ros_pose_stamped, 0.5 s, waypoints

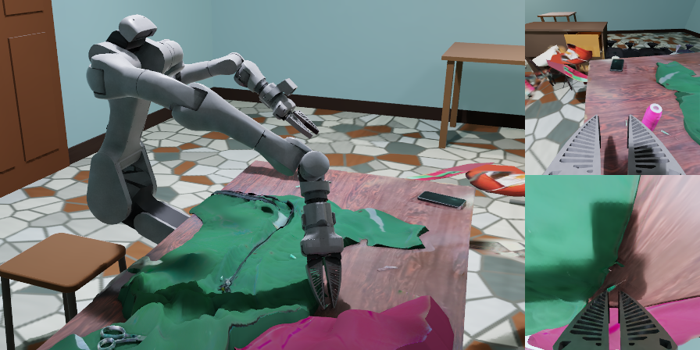R 716 -410 18, 29 -54 -79, 88 47 0, 16. L 422 472 168, 81 -11 -58, -14 -99 0, 48. Camera 1014 -1666 808, -32 88 -34, 94 34 0
right_pose: {position: {x: 0.7164, y: -0.4095, z: 0.0184}, orientation: {x: 0.485, y: 0.812, z: -0.168, w: 0.277}}
right_gripper: {position: 0.0158}
left_pose: {position: {x: 0.4221, y: 0.4722, z: 0.1678}, orientation: {x: 0.886, y: -0.063, z: 0.458, w: 0.031}}
left_gripper: {position: 0.0477}

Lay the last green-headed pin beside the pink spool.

right_pose: {position: {x: 0.7093, y: -0.4080, z: 0.0186}, orientation: {x: 0.486, y: 0.811, z: -0.166, w: 0.279}}
right_gripper: {position: 0.0205}
left_pose: {position: {x: 0.4226, y: 0.4725, z: 0.1683}, orientation: {x: 0.887, y: -0.063, z: 0.457, w: 0.031}}
left_gripper: {position: 0.0498}
